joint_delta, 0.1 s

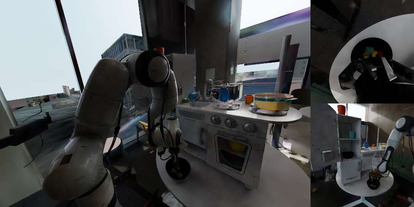R joints -33 29 17 -142 -42 167 81, 439 -71 84, -1 -1 -100, 86 51 -2, 48. Camera -75 -370 681, 75 61 -24, 60 -79 -11

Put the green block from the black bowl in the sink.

R571551439510447557553501
